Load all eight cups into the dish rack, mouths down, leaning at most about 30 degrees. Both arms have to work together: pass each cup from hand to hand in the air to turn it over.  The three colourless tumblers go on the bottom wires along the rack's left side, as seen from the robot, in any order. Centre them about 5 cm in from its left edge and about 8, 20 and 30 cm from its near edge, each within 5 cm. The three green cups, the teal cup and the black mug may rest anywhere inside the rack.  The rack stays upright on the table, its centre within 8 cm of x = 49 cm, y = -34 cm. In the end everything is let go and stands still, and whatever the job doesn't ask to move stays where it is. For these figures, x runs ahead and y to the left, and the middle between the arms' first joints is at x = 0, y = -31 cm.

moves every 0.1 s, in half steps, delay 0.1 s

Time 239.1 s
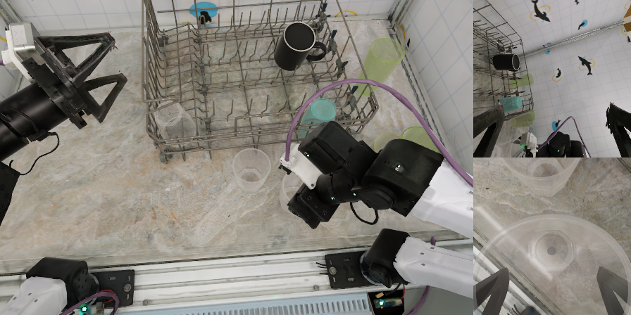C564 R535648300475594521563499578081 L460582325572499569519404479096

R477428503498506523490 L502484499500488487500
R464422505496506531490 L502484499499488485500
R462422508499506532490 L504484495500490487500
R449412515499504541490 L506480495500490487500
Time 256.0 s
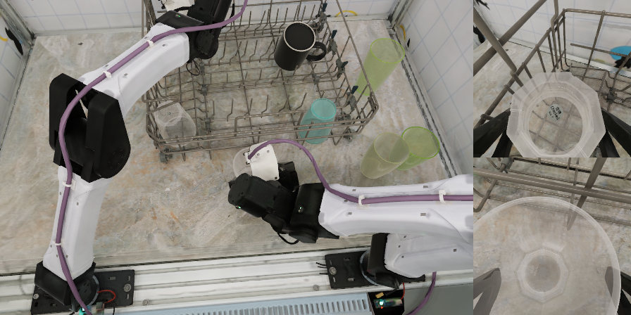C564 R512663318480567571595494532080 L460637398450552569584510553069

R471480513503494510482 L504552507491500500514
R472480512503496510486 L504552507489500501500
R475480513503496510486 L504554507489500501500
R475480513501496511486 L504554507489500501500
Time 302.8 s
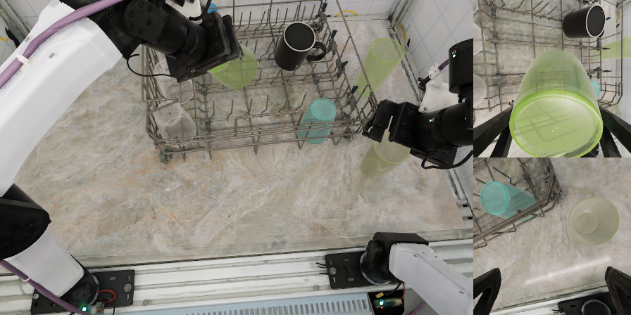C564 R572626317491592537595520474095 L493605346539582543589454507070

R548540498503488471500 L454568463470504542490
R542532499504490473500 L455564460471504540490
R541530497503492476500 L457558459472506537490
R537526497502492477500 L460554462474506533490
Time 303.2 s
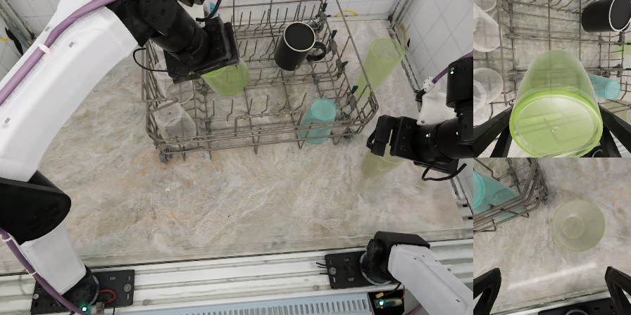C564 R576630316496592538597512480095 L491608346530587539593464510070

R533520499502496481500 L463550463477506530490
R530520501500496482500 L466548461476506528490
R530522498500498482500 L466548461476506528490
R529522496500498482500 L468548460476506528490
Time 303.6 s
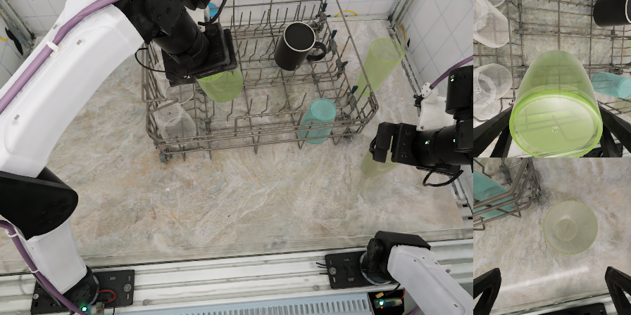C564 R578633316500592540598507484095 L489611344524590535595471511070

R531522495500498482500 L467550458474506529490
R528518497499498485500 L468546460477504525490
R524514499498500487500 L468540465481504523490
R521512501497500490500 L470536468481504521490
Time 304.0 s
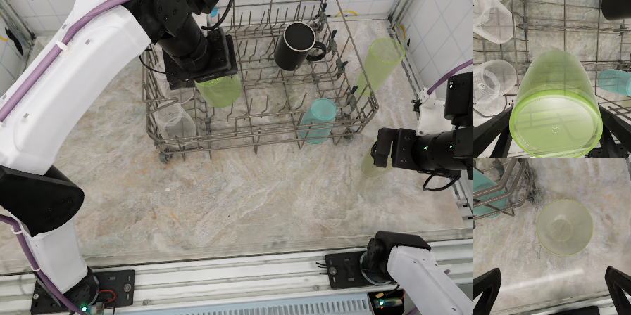C564 R580634315503591541599503486095 L489612343521592533596475511070

R520510499498502492500 L470536468481504521490
R519512497498502492500 L470536468481504519490
R517512498498502492500 L472536467481504519490
R514508497496502493500 L474534471482504518490
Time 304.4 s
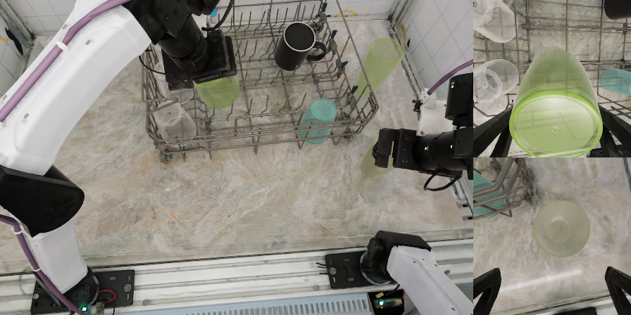C564 R581635315504591541599502486095 L488613343519593532596476511070

R511502499 L478530475483504515490
R507502501 L483524480486502512490
L488516486490502507490
L494506492
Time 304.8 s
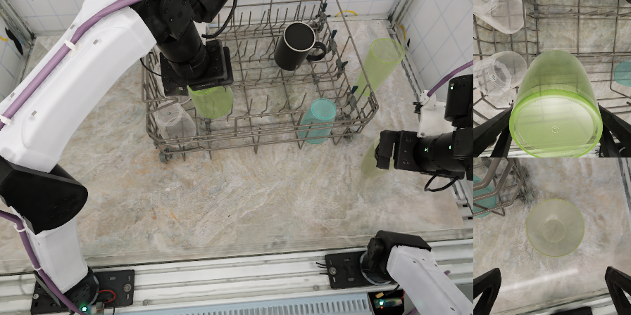C564 R582635315507591540599499485095 L486616340513596525598484511070

L498502496
hold
hold
hold
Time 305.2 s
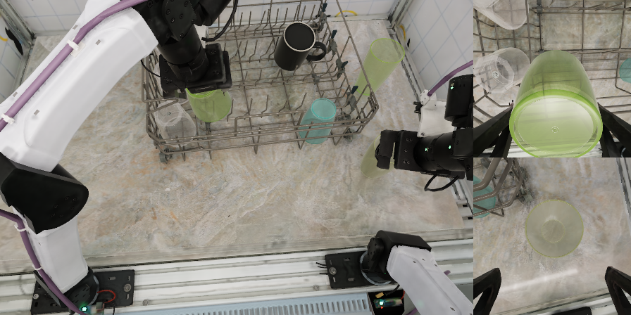C564 R582635315507591540599499485095 L485617339512596524598485511070

L501496502
hold
L501496502
L501496502
L501496502
L501496502
hold
L501496502
L503496501
L502496499
hold
R503528510 L512518494498490501490
R507556519 L522540486496480502490
R507552519 L522540486496480502490
R508548529 L520552494494484505490
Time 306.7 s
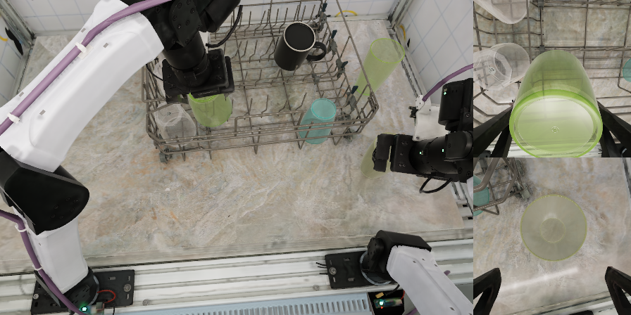C564 R583643315507593537599499484095 L487622336509598520598488514070

R509546543509498500500 L515556508493486508490
R509548552509498500500 L513580516489490514490
R507544557507496501500 L514604518485492519490
R506518551509496500500 L509586513488494515490
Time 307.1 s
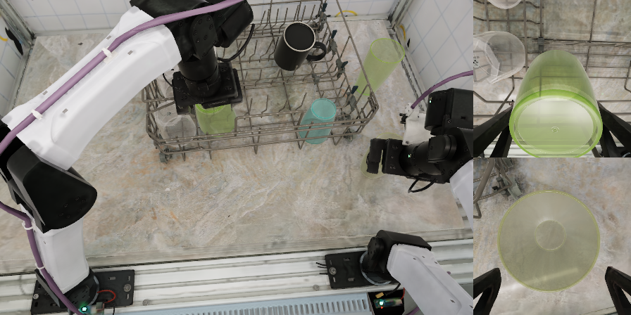C564 R584652320507593536599499483095 L489630337505599515598492518070

R504510547511496499500 L507576510489494514490
R504508543509498500500 L506570508492494511490
R501512533507498501500 L506572508492496511490
R500514522 L505576506492496511490
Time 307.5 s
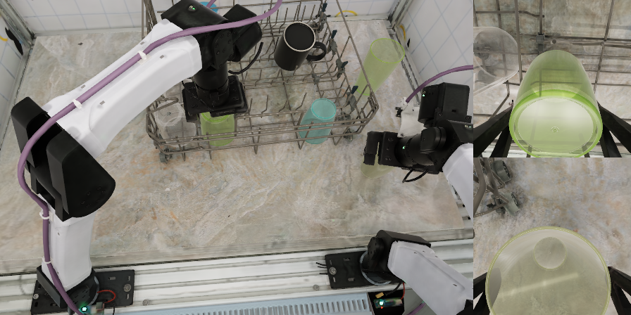C564 R586654326508592538599498484095 L490640338501599510598497519070

R497506513 L505562504494496510490
R497502511 L504546503497496508490
R496502506501498502460 L503530501498496505517
R496502505501498502460 L499524498498496505517
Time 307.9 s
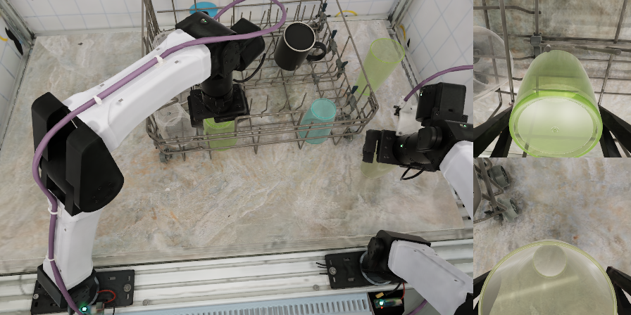C564 R586655327508591540599499484077 L491646339499600508598499519071

R495502503499498503477 L498522496498496505515
R496502502499498503481 L497522495497496508500
R496502502499498503481 L497522495497496508500
R496502502501498502481 L497520495496496506500
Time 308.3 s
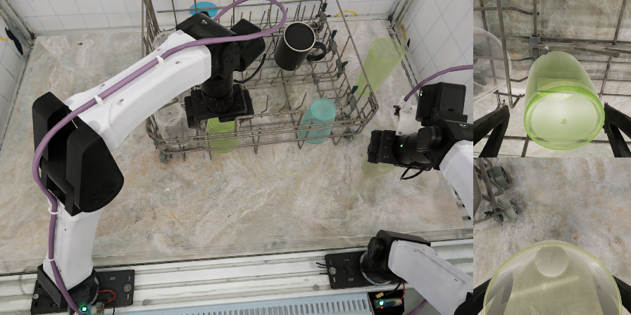C564 R586655327508591540599499484074 L491646339499600509598499519086

R497482495 L495504494496496506500
R495462487 L491486491495496507500
R495434482 L493454490498498505500
R494408480 L493424490501500502500
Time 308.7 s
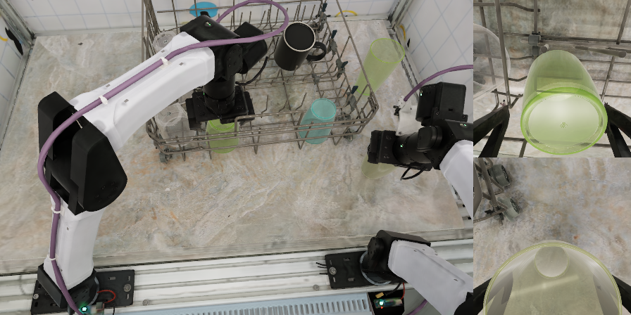C564 R585653326507592538599499484074 L492646339498600508598500521086

R485388476505500506490 L511418499507496492510
R473390465505500511490 L523430506509492486510
R458402454505500518490 L528448506506490481505
R448410448505502522490 L527460504502490479500
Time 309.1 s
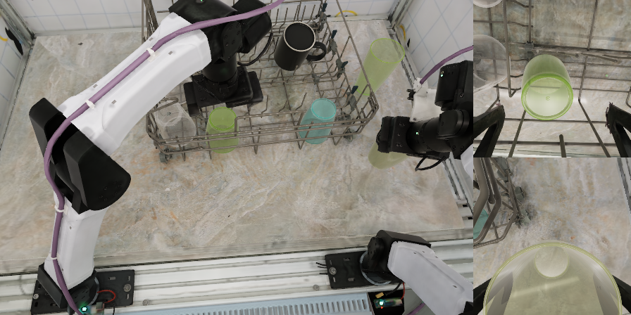C564 R584637326505590543599502485074 L496633342505598517597491523095

R450430451505502522490 L522470500499490480500
R445430454507502526490 L521458501500490473500
R441426456508504529490 L521446505501488468500
R442428462510504529490 L518444504501490468500
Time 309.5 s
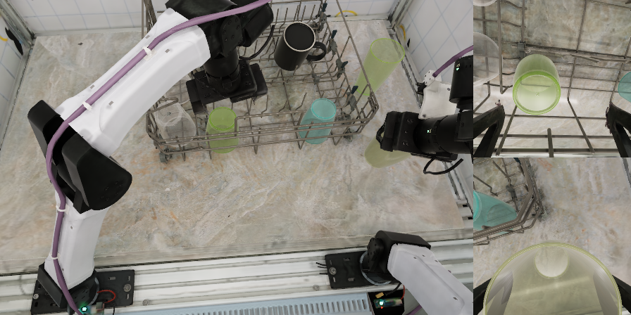C564 R577628321496589546598512484074 L498632342510598516595486527095

R434416464514504536490 L513424504505488461500
R427412463517504541490 L508404507508486453500
R417402470520504548490 L502386504507484449500
R413398475522502552490 L496380500507482447500
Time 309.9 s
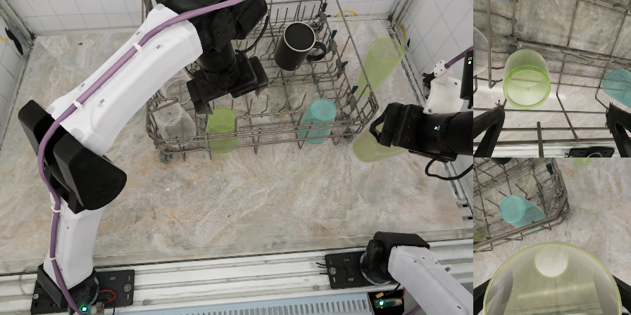C564 R567617319483583553595529486074 L498626343522596516590474534095

R416400485521504554490 L493384495504484446500
R416400494520504557490 L491392491501484445500
R415400505524504560490 L490394489499486446500
R417394518529504561490 L490390489501486445500
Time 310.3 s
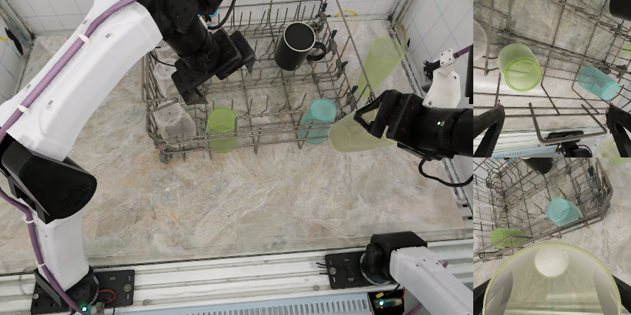C564 R556608318467575557587548488074 L496616343536591519581459542095

R417394527532504562490 L488390486501488445500
R419398535532502562490 L486390482501488445500
R440420528525502548490 L494408485504494455500
R440428531522502547490 L494406485504494455500
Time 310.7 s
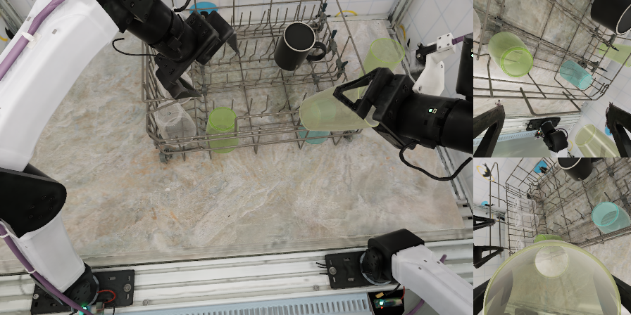C564 R543598322449557564571570493074 L491605341553582521566445552095

R432428535524500551490 L492406484503494453500
R445440528521500541490 L494418488505496461500
R445436533523502544490 L487410484506494459500
R439428538526502550490 L488402481507494456500
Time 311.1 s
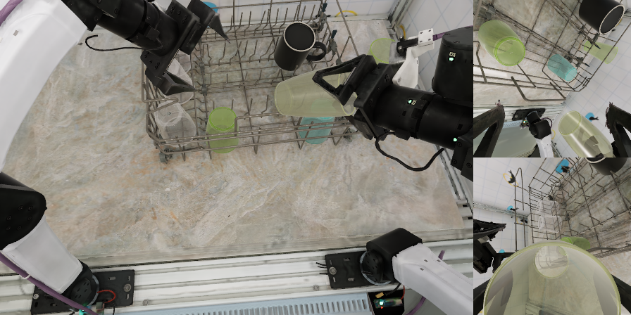C564 R535596325440547565559581497074 L489600341561577522556440557095

R424432541526500554490 L480400479505494453500
R424430544525502557490 L478394480507492452500
R430426543527504558490 L482398478507494452500
R439422538527506556490 L489404479508498455500
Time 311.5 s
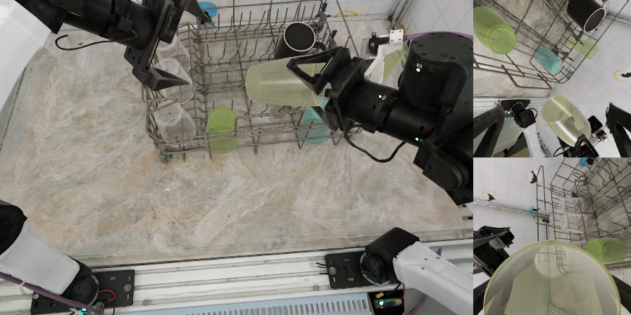C564 R521596331429530564540592501074 L484592339571566526539433563095

R461422529524508546490 L495418482510500463500
R470412520527508544490 L499426485510502468500
R477416516525506541490 L501432484510504470500
R475432513521506536490 L498434483510504472500
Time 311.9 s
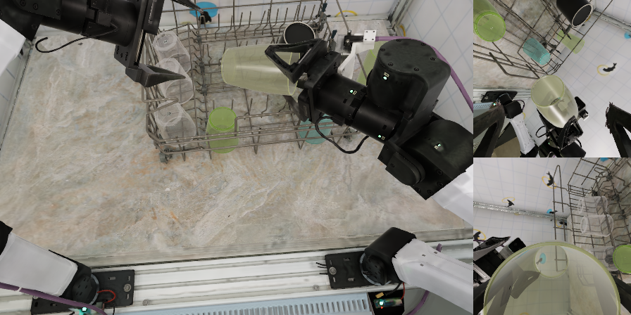C564 R514593335426515566525597506074 L483587338577558527530431566095

R481440512517504529490 L496436484512504476500
R485440506516504528490 L498438483513504477500
R490438503515504526490 L500440482514504479500
R489444501515504524490 L501444484513504482500
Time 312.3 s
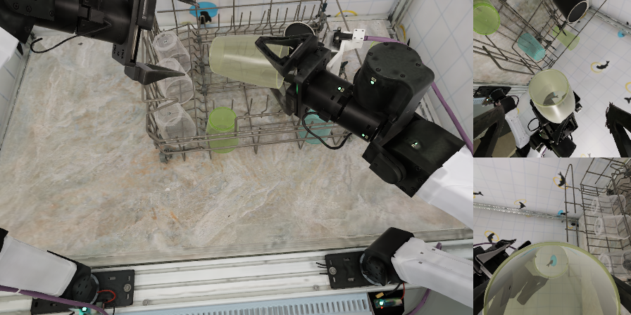C564 R510591336425508566518598508074 L483586338579555527525430567095

R489448501514504522490 L501446484513504482500
R492452502514504522490 L500446487513506482500
R496454500512504519490 L499446485514506484500
R502456499511504517490 L499448485515506486500
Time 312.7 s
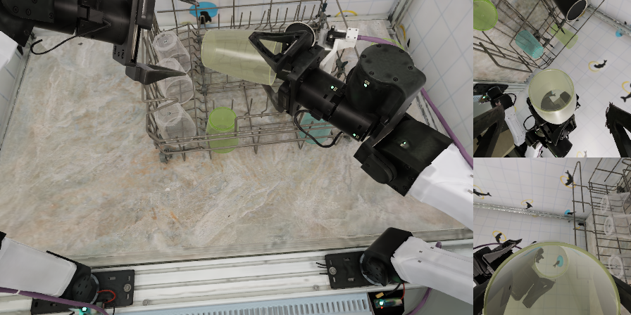C564 R507590337425504566513599510074 L483584338581552527522430568095

R505456497512504514490 L499454485514506488500
R505458497511504512490 L501468488511504490500
R505460497511504512490 L501486497504502495500
R505462497511504512490
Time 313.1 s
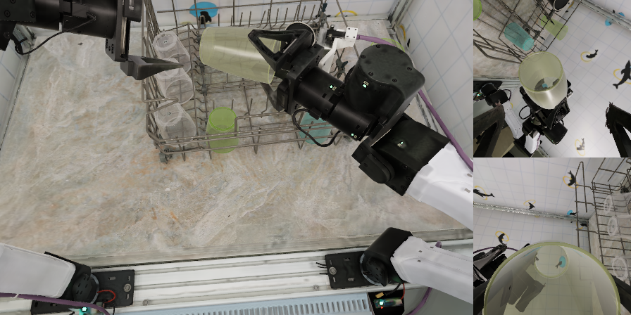C564 R507588337425502566511599511074 L483578336584545529520424562095

R505466497508504512490 L501508506
R505476497506502508490 L501508506
R504484495 L501508506
R504490495 L501508506
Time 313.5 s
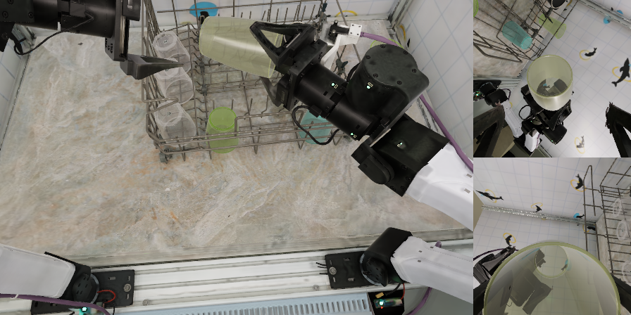C564 R507585337426496567507599514074 L483577336584545529520424562095

R503494496 L501508506
R503496496 L500508504
R503496496 L500508504
R503498496 L500506504
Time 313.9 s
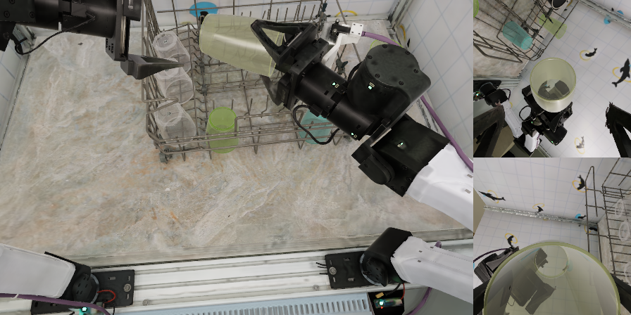C564 R508584337426495567507599514074 L483578336584545529520424562095

L499504503
hold
R498504501
R498504501
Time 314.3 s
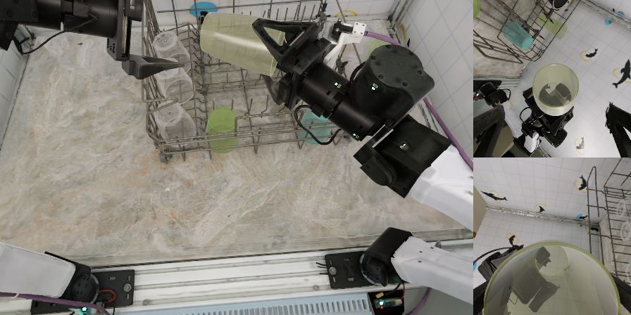C564 R508584337426495567506599515074 L483578336584546528520425563095

R498504501
R498504501
R498504501
R498504501
R498504501
R498504501
R498504501
L528510501500502500500
L556520505500504500500
R498504501 L554520508
L561526514
L558528522499500498500
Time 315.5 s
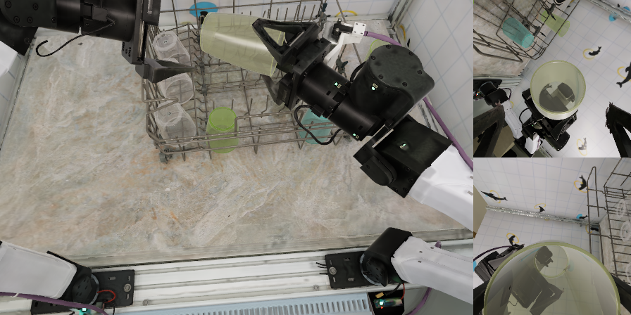C564 R508584337426495567506599515074 L489581336584547526521425563095

L554524522
L550522519
L534516518
L527512513
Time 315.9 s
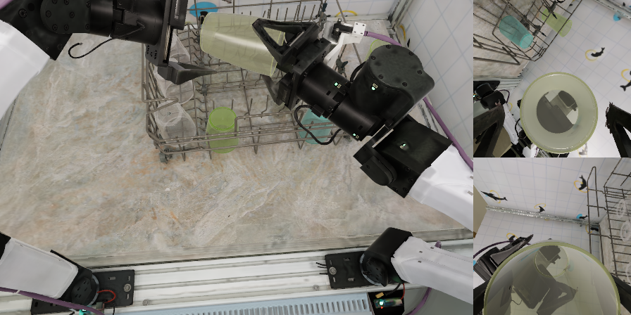C564 R508584337426495567506599515074 L496584338584547526522426564095

L521508510504500498460
L517506507504500498460
L513506504502502499462
L513506504502502499473
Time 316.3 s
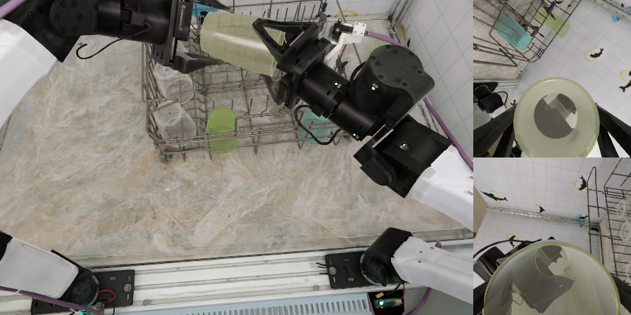C564 R508584337426494567506599515074 L496584339584546526521426563067

L513506504502502499473
L513506504502502499473
R500504500499502498523 L513506504
R500504500499502498523 L512506505
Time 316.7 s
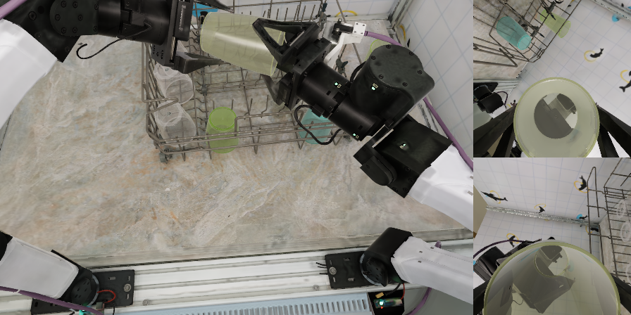C564 R508584337426495568506599515076 L497584339585546526521426563067

R500502500499500498517 L511504503
L500496500
L495488498
L494488496
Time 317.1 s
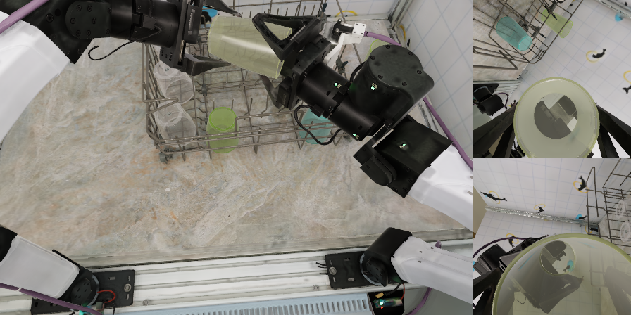C564 R508584337426495568507599515095 L499587340585547526522426563067

R510502488 L484488495
R522502477 L478486496
R543502457 L465486498
R563500443 L454486501
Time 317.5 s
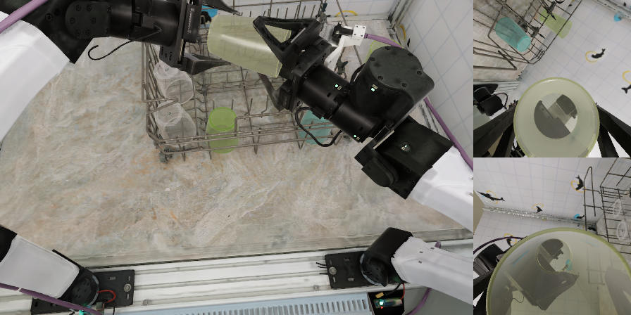C564 R509585336426496568508599513095 L498586341584547526521426563067

R567504452502500495500 L454492503506504504490
R561516471500502487500 L464496500512508510490
R552536496495502473500 L480500501520514517490
R546550506492500463500 L488504511525514523490
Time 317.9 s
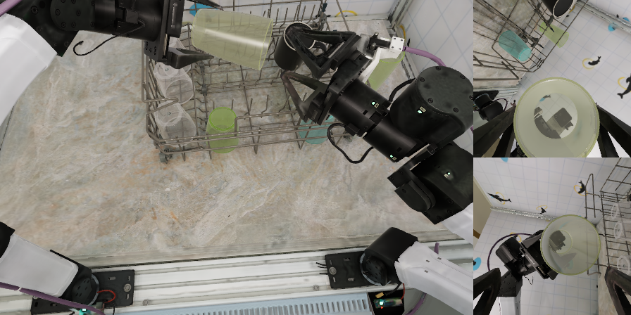C564 R520584330428497569511598515095 L492587344583548530523424561067

R546548515494498458500 L493516526529514530490
R546532515498496456500 L493532535530512536490
R547524521500492455500 L498538539533512542490
R546530528498492452500 L500538538534510545490
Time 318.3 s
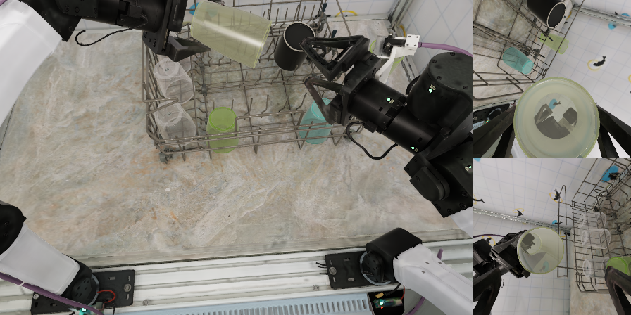C564 R530590334432514572531594511095 L491589351577554534535419548067

R550544535496490448500 L508534537537512546490
R550548537495488446500 L510532537538512548490
R537532519498488461500 L503526528528510537490
R536526517500486464500 L501526529525508536490
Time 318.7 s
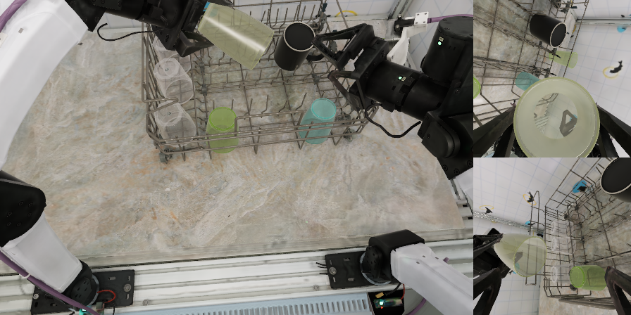C564 R539599343438535570554584505095 L494593357568561540552421531067

R544522520501486463500 L502528530526508538490
R544516525501490468500 L505522527525508535490
R548522527501490466500 L507524528525510535490
R551526525500488464500 L507526530525510536490
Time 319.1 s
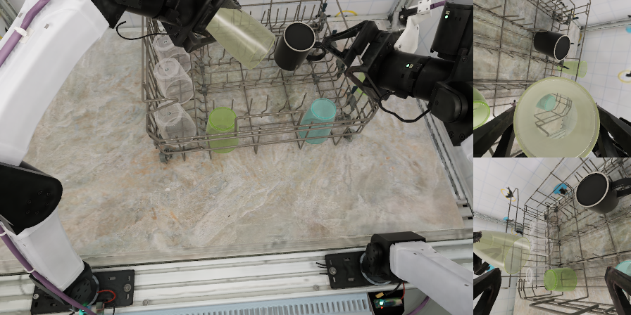C564 R546603348443547567567574506095 L496597361561565545563426521067

R553520529499490467500 L505522531525508535490
R557524532498488465500 L508524532525508536490
R558526529498486465500 L510524533526508538490
R559524528499488467500 L508520532527508535490
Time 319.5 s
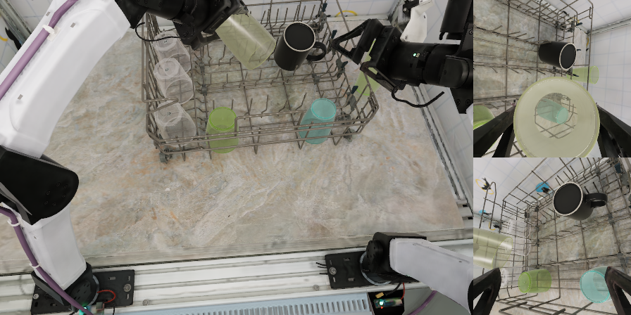C564 R555608355450558565579561507095 L499600366553568551574434511067

R562528529498488465500 L508520534527508535490
R567528529497488463500 L508518537530508536490
R567526531496490466500 L511512539531508534490
R574530530495490464500 L515510542533508533490
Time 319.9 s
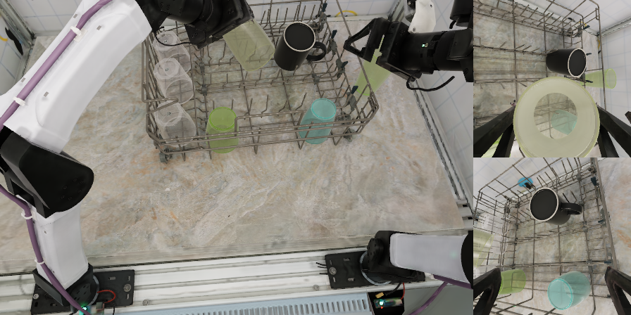C564 R563612360455565561586550510095 L500605369546570555583444503067

R576534530494490462500 L516506544533508535490
R572530526493490465500 L513500543533506533490
R575532527493490465500 L514500545535506534490
R579534527492488463500 L514502545536506535490
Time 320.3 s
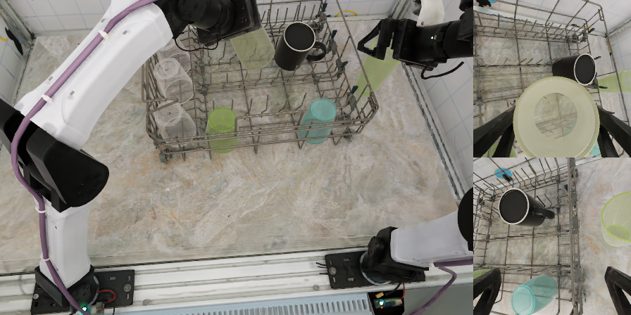C564 R574617366464573558593535514095 L503608374538569561590456494067

R570530522492490468500 L512500541533506533490
R572534522490490467500 L512502541533506535490
R567534517491490469500 L512500541532506535490
R560530516491492473500 L510494537532506531490
